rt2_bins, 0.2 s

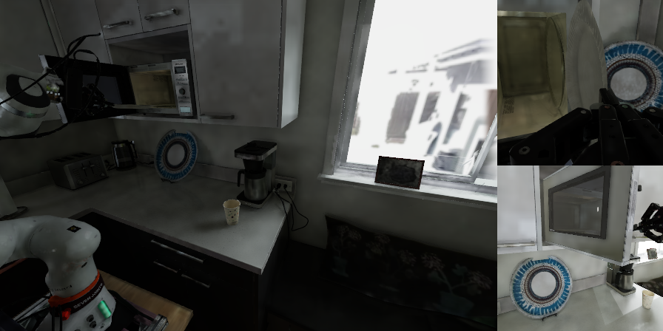R 384 207 602, 95 -4 -30, -30 1 -95, 1. Camera -188 -683 644, 86 36 -36, 38 -92 -2

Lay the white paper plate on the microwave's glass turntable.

0 149 132 136 128 127 133 255
